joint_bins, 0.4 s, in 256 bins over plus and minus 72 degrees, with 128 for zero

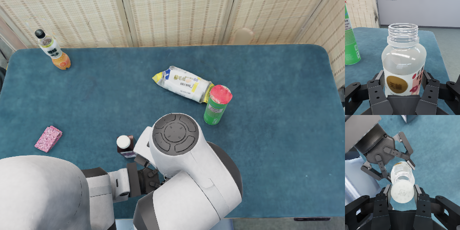R joints 36 -23 0 -154 0 132 -71, 312 -25 221, 0 0 -100, 89 -46 0, 37. L joints -41 13 26 -163 -116 106 127, 314 -19 98, 20 -93 -32, -98 -21 1, 58. Camera 202 -26 875, 39 1 -92, 0 -100 -2

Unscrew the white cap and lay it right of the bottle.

128 128 127 128 127 128 128 0 128 128 128 128 128 128 128 146
